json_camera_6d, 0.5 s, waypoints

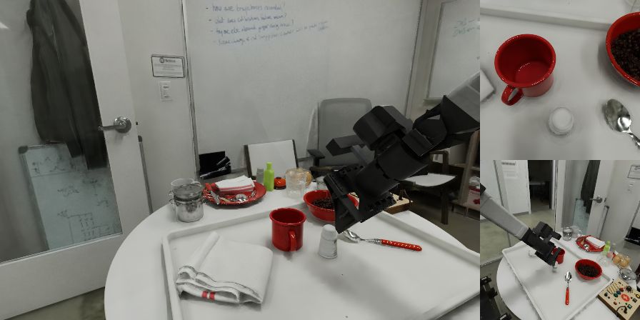R 239 135 491, -31 61 73, 85 -16 50, 74. Camera 376, -3 -97 -25
{"arm": {"position": [0.239, 0.135, 0.491], "rotation": [-0.414, -0.780, 0.469, 0.854, -0.155, 0.496], "gripper": 0.074}}

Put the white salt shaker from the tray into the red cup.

{"arm": {"position": [0.222, 0.159, 0.534], "rotation": [-0.408, -0.786, 0.464, 0.856, -0.152, 0.494], "gripper": 0.074}}
